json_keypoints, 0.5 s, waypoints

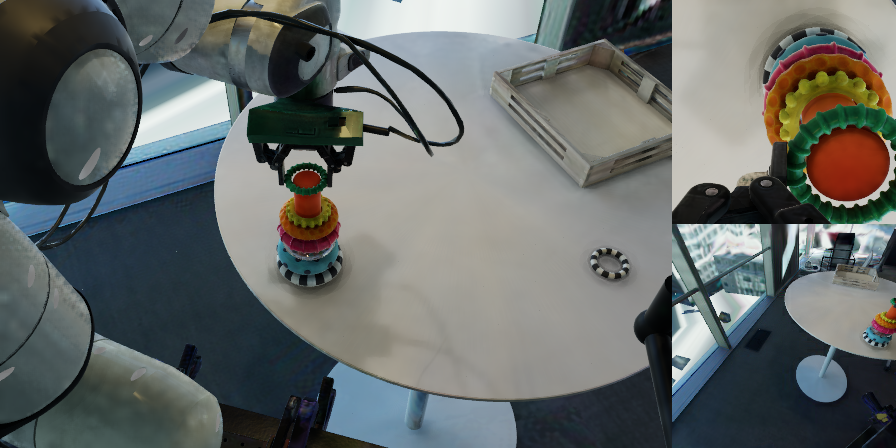R 447 -60 195, -2 0 -100, -22 98 0, 63. Camera -210 -283 881, 64 17 -75, 27 -96 0
{"arm": {"points": [449.2, -60.4, 315.2, 456.1, -100.8, 195.1, 438.2, -20.0, 195.4]}}

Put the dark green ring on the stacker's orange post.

{"arm": {"points": [446.4, -61.7, 295.5, 450.8, -82.9, 175.6, 441.5, -41.8, 175.4]}}
